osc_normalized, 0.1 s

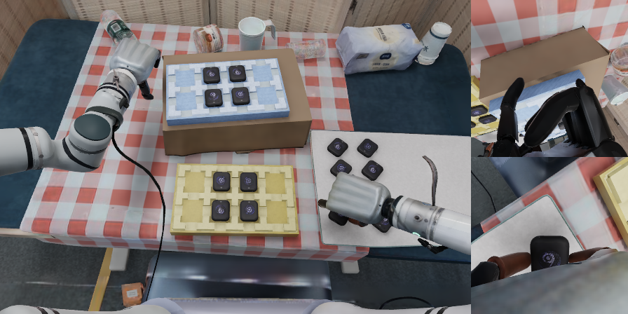R 263 -230 56, 0 0 -100, 56 83 0, 39, tips -5 90 127, -14 123 156, -17 76 90, -33 82 79, -47 83 64. L 555 203 141, 21 -41 -89, 96 -9 27, 74, tips 30 82 134, 44 144 144, 33 86 79, 49 84 69, 60 88 52. Camera 13 15 723, 50 -2 -87, 0 -100 2

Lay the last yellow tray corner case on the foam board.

[-0.007, -0.030, -0.020, -0.001, 0.004, -0.035, 0.61, 0.000, 0.000, 0.000, 0.000, 0.000, 0.000, 0.000, 0.000, 0.000, 0.000, 0.000, 0.000, 0.000, 0.000, 0.000, 0.000, 0.000, 0.000, 0.000, 0.000, 0.000, -0.50, 0.000, 0.000, 0.000, 0.000, 0.000, 0.000, 0.000, 0.000, 0.000, 0.000, 0.000, 0.000, 0.000, 0.000, 0.000]
